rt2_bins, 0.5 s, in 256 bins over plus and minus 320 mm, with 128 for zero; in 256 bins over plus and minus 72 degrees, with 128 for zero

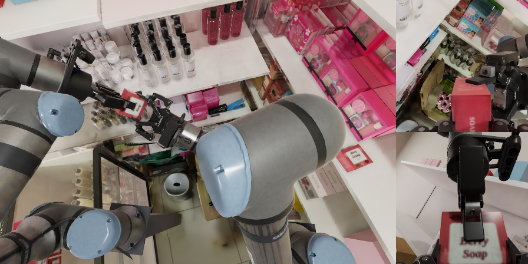R 355 247 478, 36 90 26, 75 -44 50, 69. L 356 259 487, 15 -62 -77, -65 -65 40, 33. Camera 77 2 937, 41 8 -91, 10 -99 -5

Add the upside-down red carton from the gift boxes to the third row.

0 130 88 125 117 160 103 1 115 145 132 129 132 132 255
